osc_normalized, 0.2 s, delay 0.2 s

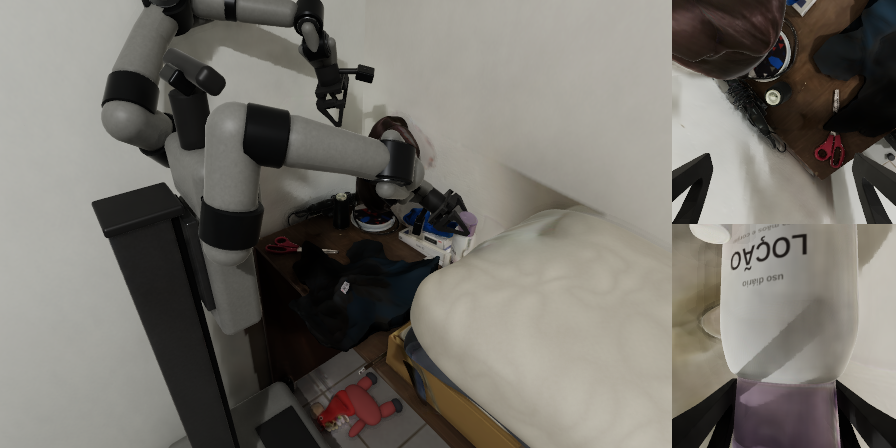R 572 -179 173, 46 -73 -51, 85 53 0, 56. L 399 146 414, 30 -2 -95, -66 -73 -19, 89. Camera -196 -680 763, 48 67 -56, 82 -58 0

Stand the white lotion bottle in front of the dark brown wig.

[-0.006, 0.002, -0.038, 0.014, 0.018, -0.122, -0.10, 0.000, 0.000, 0.000, 0.000, 0.000, 0.000, -0.98]
